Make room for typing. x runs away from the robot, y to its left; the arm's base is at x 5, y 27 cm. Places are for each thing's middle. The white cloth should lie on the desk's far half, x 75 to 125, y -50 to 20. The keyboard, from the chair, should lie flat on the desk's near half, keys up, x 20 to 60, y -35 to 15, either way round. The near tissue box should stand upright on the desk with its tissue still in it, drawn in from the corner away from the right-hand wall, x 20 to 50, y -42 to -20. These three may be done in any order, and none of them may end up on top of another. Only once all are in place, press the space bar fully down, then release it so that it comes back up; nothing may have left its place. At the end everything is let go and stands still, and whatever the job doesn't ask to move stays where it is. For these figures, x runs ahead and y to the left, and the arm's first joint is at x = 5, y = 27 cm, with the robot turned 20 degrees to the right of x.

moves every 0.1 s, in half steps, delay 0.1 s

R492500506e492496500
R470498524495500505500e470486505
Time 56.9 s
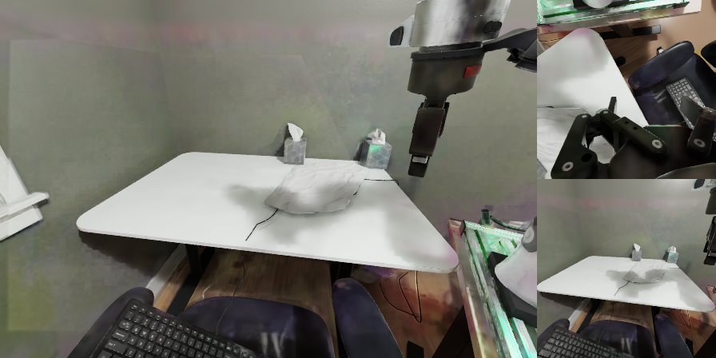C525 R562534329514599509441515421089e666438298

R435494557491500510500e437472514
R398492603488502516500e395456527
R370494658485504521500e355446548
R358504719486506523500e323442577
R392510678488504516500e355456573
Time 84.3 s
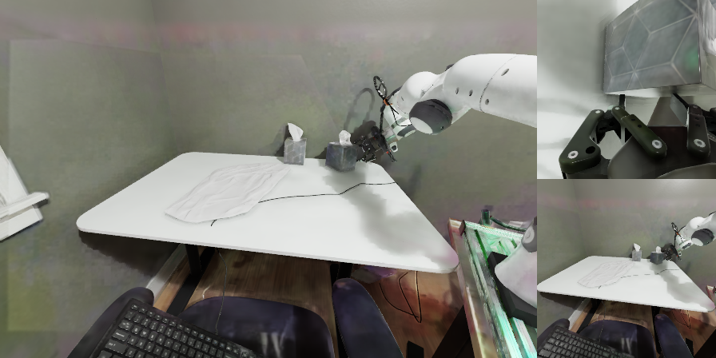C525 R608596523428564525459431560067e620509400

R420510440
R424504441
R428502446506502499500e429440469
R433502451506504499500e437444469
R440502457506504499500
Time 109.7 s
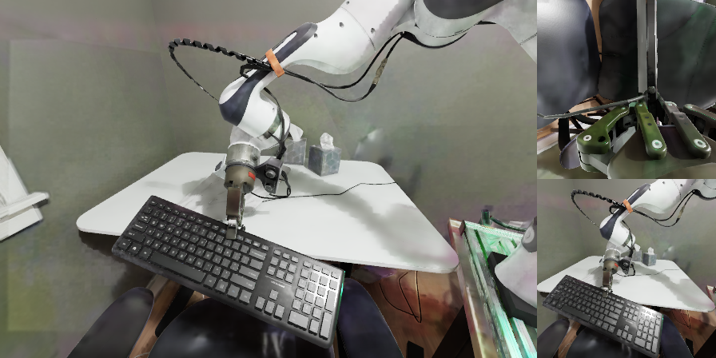C525 R480577336494556417502417444019e576468358

R572472552498540491490
R579474556498540491490
R583474559498542491490
R580474554498540491490
R582476554496540491490
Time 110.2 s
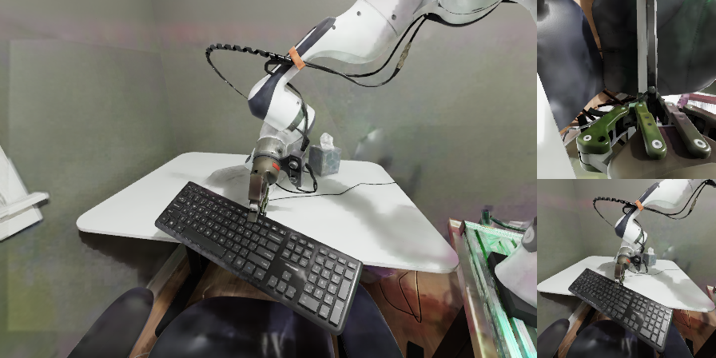C525 R491574347479553418485415449019e584460360

R583476557496540489490
R578478553498538489490
R579480558498540489490
R580480560498542489490
R576482553498540489490
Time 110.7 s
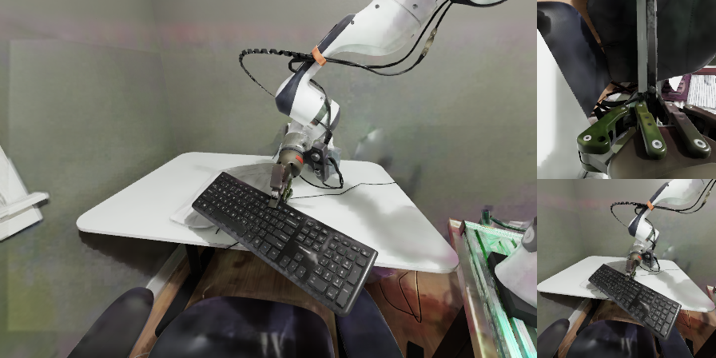C525 R503572358465551421470415457019e593453360

R579484556498542489490
R583484559497542487490
R578486553497540487490
R579488558498540491490
R580490562499538494490
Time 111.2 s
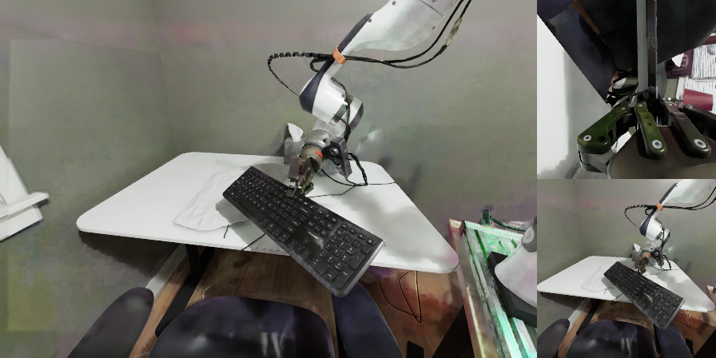C525 R514572370452551428457415468019e600448360

R583492565501538496490
R567490547503530497490
R567492549502530499490
R566494551504530499490
R571500556504534499490
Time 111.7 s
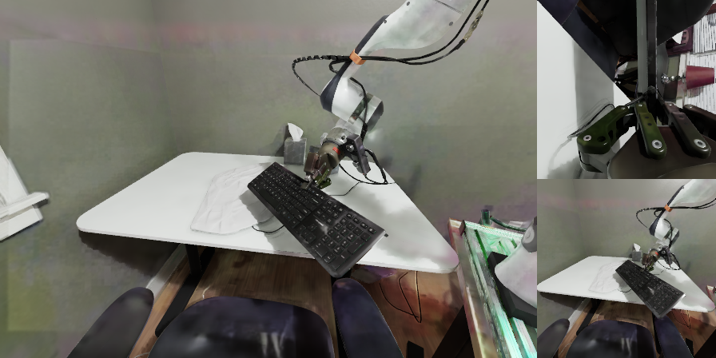C525 R525572381441551437450416479019e606445360

R560500543504528499490
R563504548504528501490
R566506551504530501490
R572508560504534501490
R559506545506526499490
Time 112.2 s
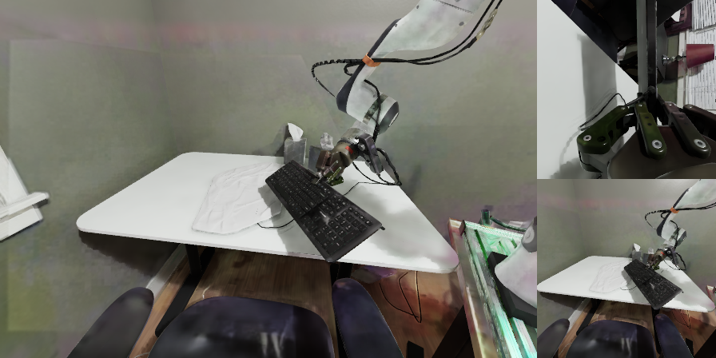C525 R535573391432550447447416489019e610444361

R563508548506528499490
R564508552504530499490
R570510560504534499490
R559508545504526499490
R563512548504528499490
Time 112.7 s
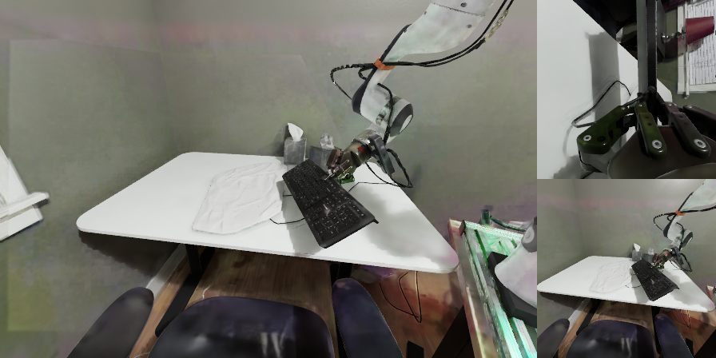C525 R544575402424550458445416499019e614444363

R564516550504530499490
R570520560504534499490
R559518545505526497490
R557534546505522497490
R549544544503520497490
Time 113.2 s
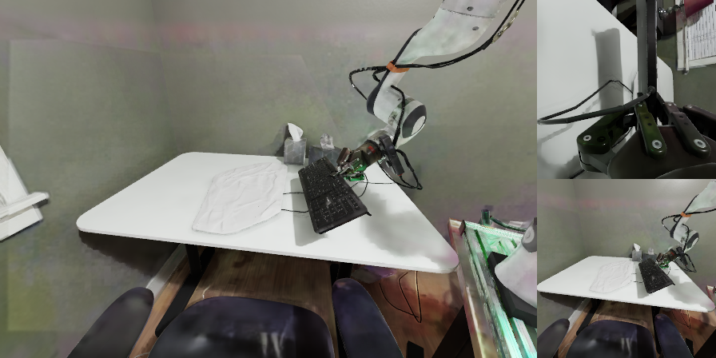C525 R554576412418550471446416508019e617444365

R542550541503518497490
R532558538504512499490
R525558535504508499490
R517556531504504499490
R514550526
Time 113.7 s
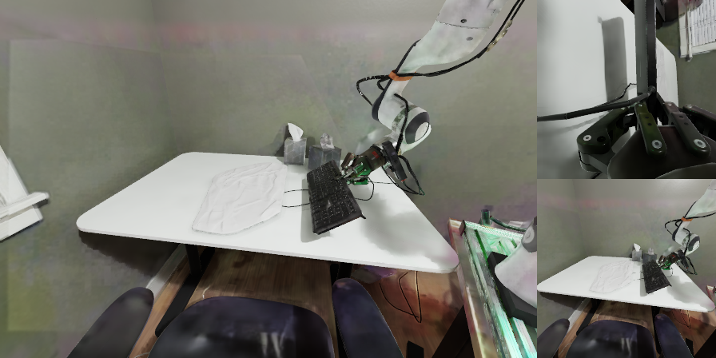C525 R559583417417550477446417513019e617448369

R511542521
R512532517
R511528513
R512526511
R512526509
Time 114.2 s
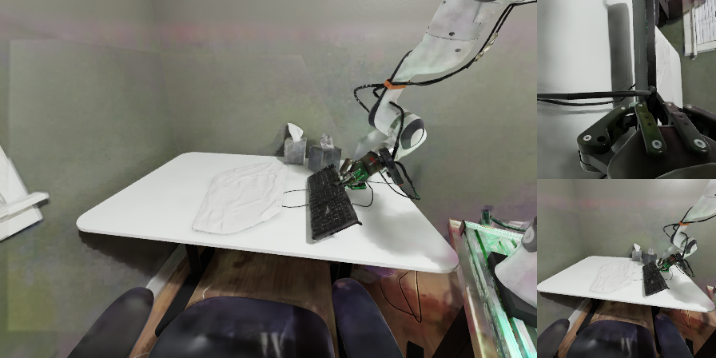C525 R559589420417551476446417513019e616452374

R511526507
R511522507
R511516505
R511512505
R511510505
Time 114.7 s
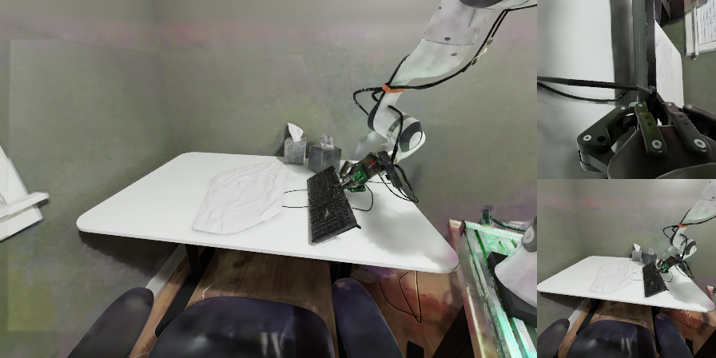C525 R560591420417551476446417512019e615454376

R511510505
R511510505
R511510505
R508508502
R504506501
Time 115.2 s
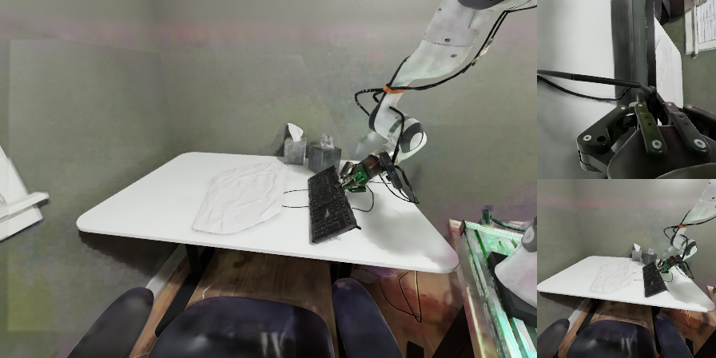C525 R561592421416550478446416512019e616454376

hold
hold
hold
hold
R500504498500502498514
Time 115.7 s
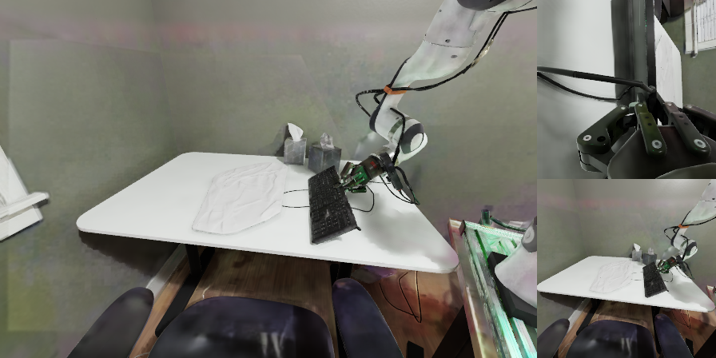C525 R561592421416550478447416512019e616455377

R502506499500502498512
R505514497502500492518
R510524494505498489511
R510530492505498489511
R509534490504498491506
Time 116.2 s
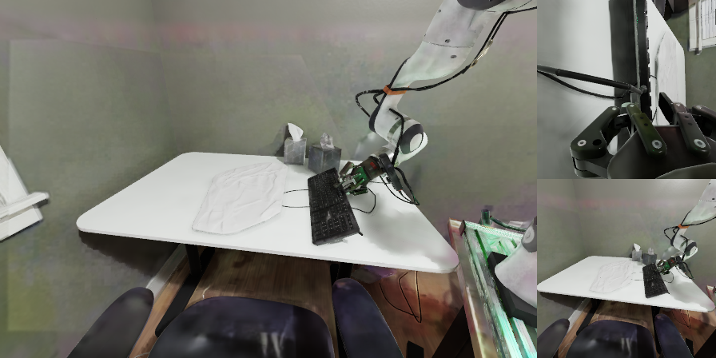C525 R561594421417553480445418512037e616455377

R507538489503496495512
R507542487503496497506
R520534492502494499507
R533524500502494499500
R546514507502494499500
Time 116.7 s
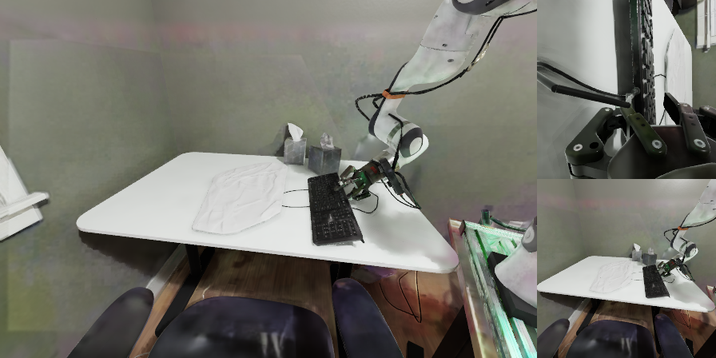C525 R563599421419555481443419512050e616456378

R557506511502494500500
R561494510502492500500
R562484508500490502500
R545446502500490502500
R528414496500490502500
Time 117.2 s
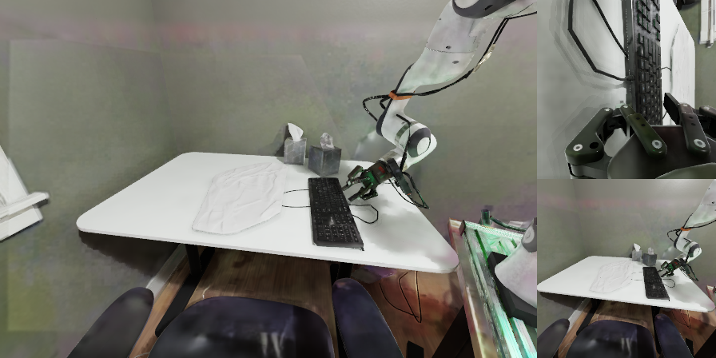C525 R572599425419556484442419512050e618456378

R500408498503494488490
R482412498504500472490
R466432498506504458483
R453450497508506448491
R447460500509508447482
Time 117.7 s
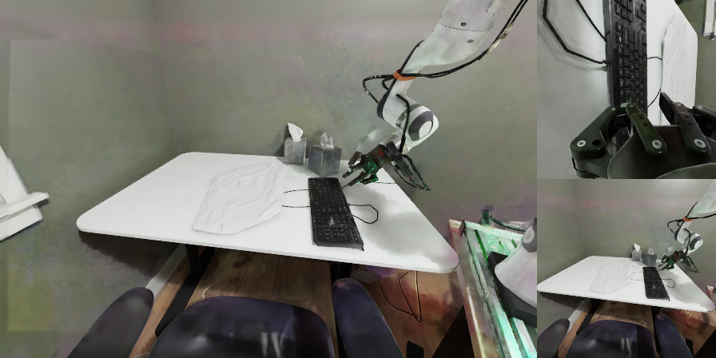C525 R571587431424564489435425511034e618448370

R448468504509508445490
R467478498505504460492
R475482502506504465490
R484488507506506466490
R488492509506506466491
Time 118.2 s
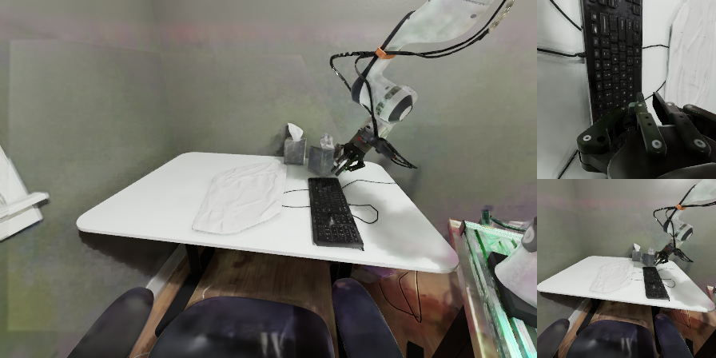C525 R561581434443582498418444512015e613442358

R487492503504502474500
R483490504506500477490
R486492507505500479490
R489492510505500481492
R488492507505500481500
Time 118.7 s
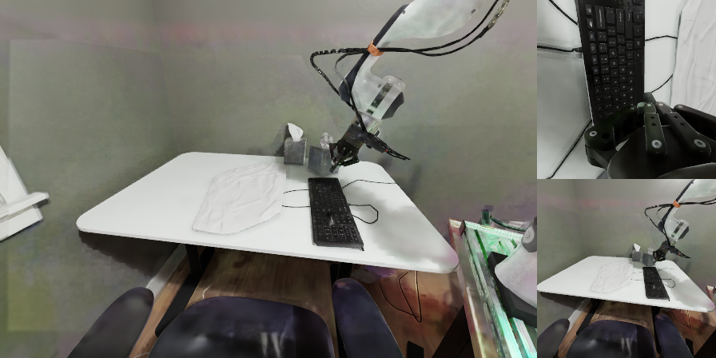C525 R558580436455589502412455515000e610441355

R490492508504500482500
R490492508504500482500
R488492507504500482500
R492496506501498486500
R495498503501496488500
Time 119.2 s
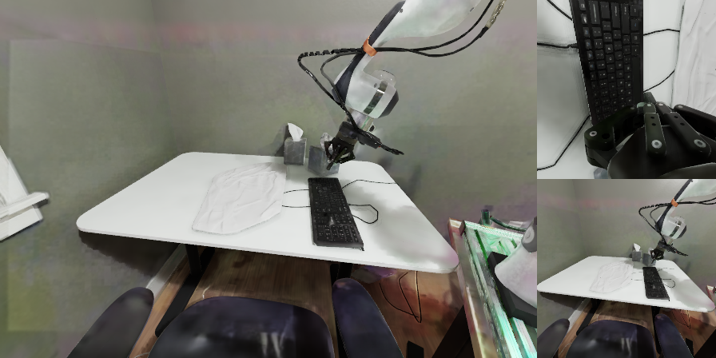C525 R555578438462592505409462517000e608441354

R501500502502496492500
R504502501502496492500
R504504501501496494500
R504504499501496494500
R502504499499496494500
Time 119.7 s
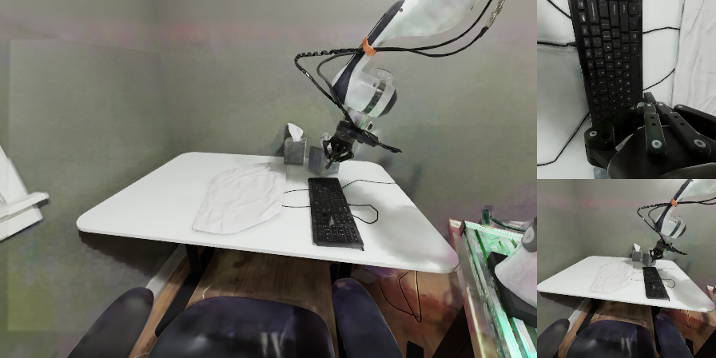C525 R555578438464593506408464516000e607441353

R500504498
R500504498
R500504498
R500504498
R502504500
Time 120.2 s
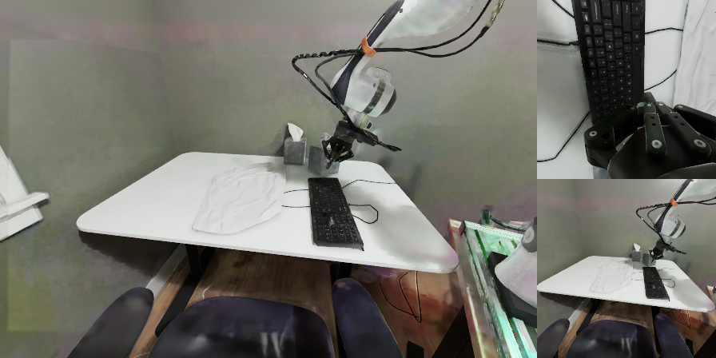C525 R555578438466594506407466515000e607441353

R500504500
hold
hold
hold
hold
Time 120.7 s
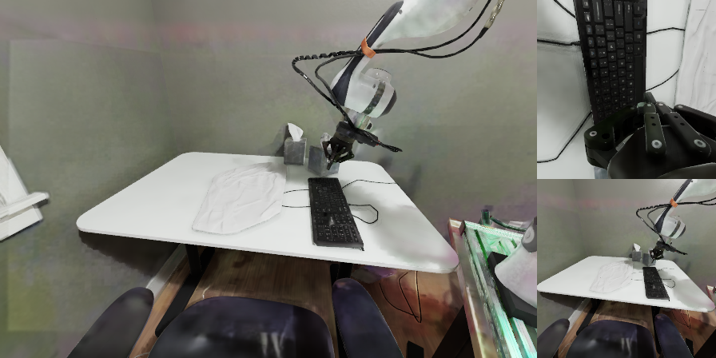C525 R555578438467594506407466515000e607441353

hold
hold
hold
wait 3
R489526504500498500500
R473552508
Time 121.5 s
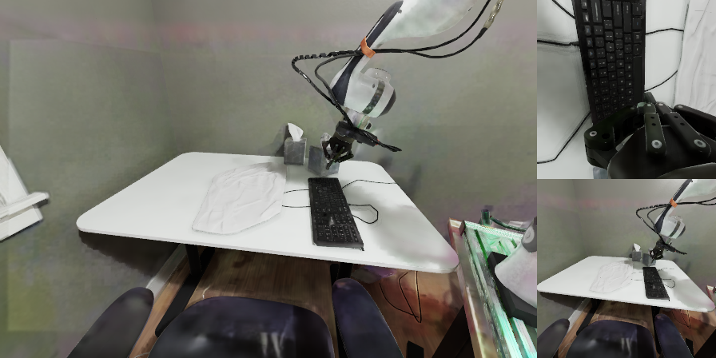C525 R555578438467594505407466515000e606442353

R469558511
R459574515501496502500
R456580520503496503500
R462572524505496503500
R469568526508498502500
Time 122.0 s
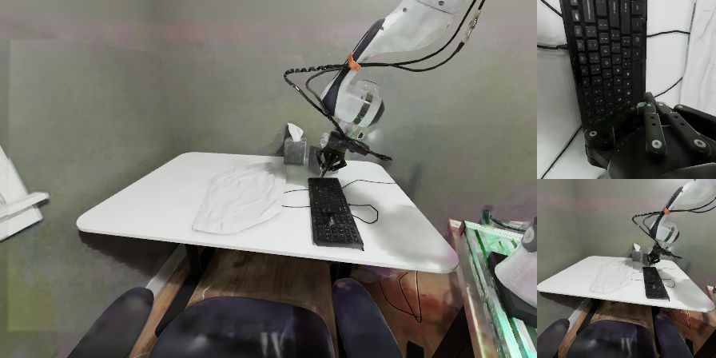C525 R549589438467594502407467514000e600447358

R476560525508498502500
R480552522507498504500
R485538521507498504500
R490532518507500504500
R494526515507500504500
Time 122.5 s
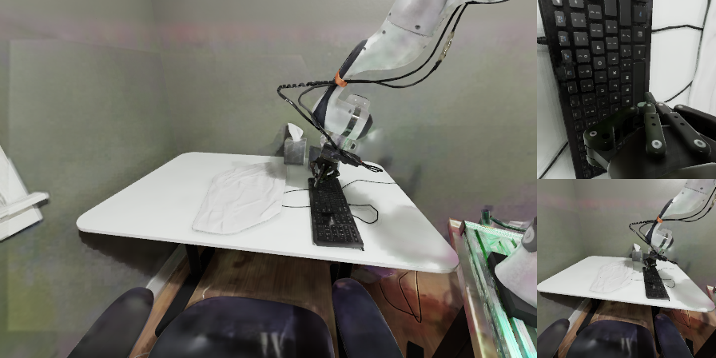C525 R546599440467595501406468513000e595454364

R495522511507500504500
R498520510508500502500
R498518510508500502500
R498518510508500502500
R498516510508502502500
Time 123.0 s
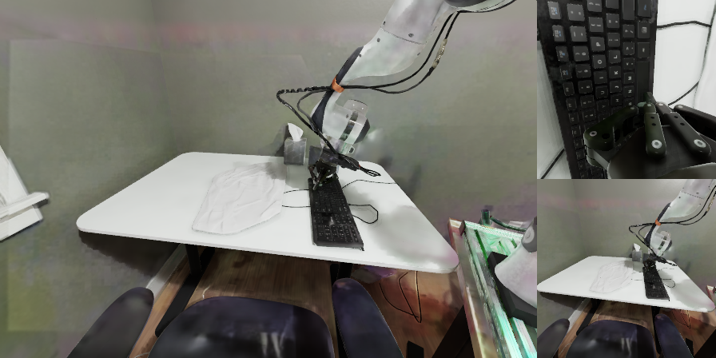C525 R545602440467594501406467513000e594457366

R500516508508502502500
R500512508508502502500
R500508508507500504500
R500508508508500502500
R500508508508500502500
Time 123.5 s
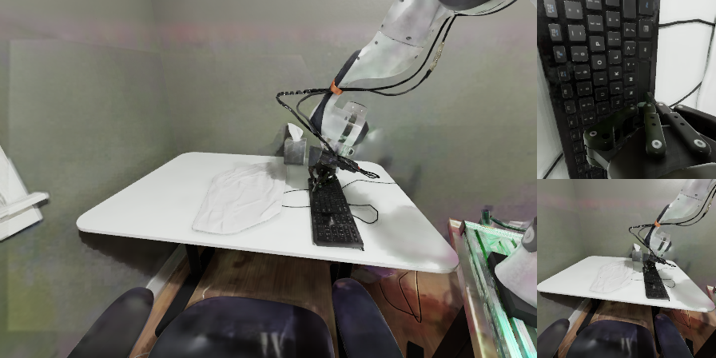C525 R545604440467594501406467513000e593458367

R500508508508500502500
R500508508508500502500
R500508508508500502500
R500508508508500502500
R500508508508500502500
R500508508508500502500
R500508508508500502500
R500508508508500502500
R500508508508502502500
R500490508508502502500
R500472508508500502500
R511432505508500502520
R524396502508500502520
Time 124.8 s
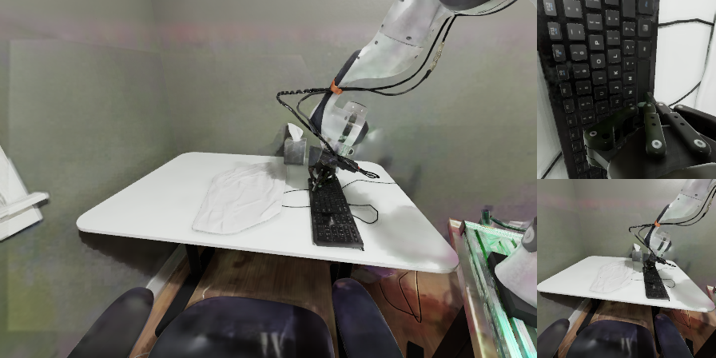C525 R545603441467594501407467513001e594457366

R539362493506502501540
R547344474502502500531
R550336461500500502540
R552338453500500502537
R553342449498500501540
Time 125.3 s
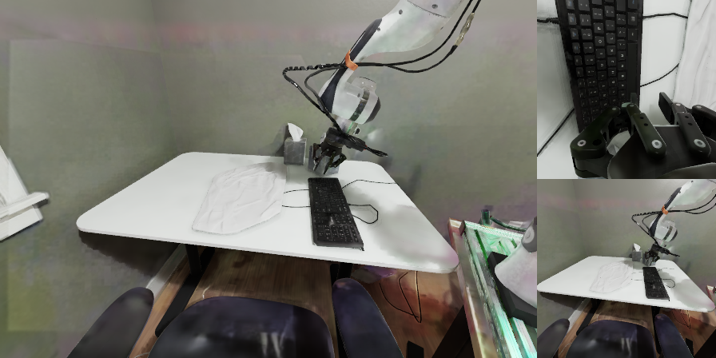C525 R550582445467594505406467511041e601447358

R551346448498502501540
R538390451497502503534
R523432456499500504526
R511472462499500504517
R503494468500500502508
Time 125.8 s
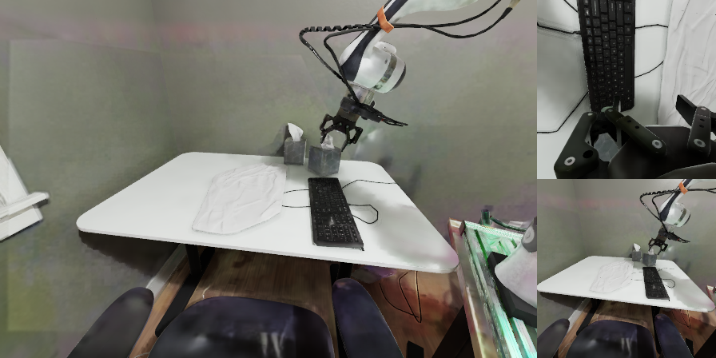C525 R557560442466594505407466512084e614436347

R502502474
R501498480
R499494485
R500490492
R500490498
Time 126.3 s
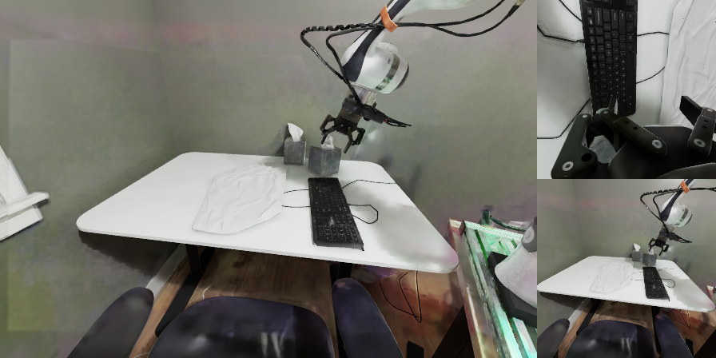C525 R557561439466594503407466512088e615435345

R501492502
R501498502
hold
R499504504
R497504503
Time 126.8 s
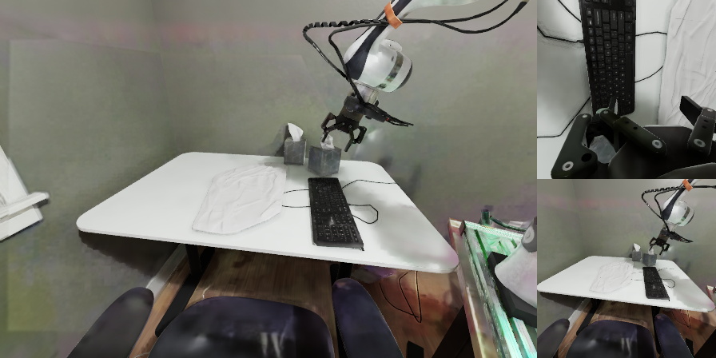C525 R558559438466594505407465512088e617434344

R497502503
R497502503
R497502503
R497502503
R497502503
R497502503
R497502503
R497502503
R497502503
R497502503
R497502503
R497502503
R497502503
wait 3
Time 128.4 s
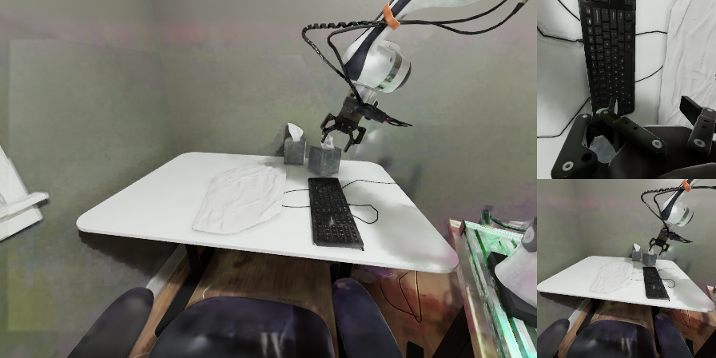C525 R557560439466594505407465512088e616435344

done
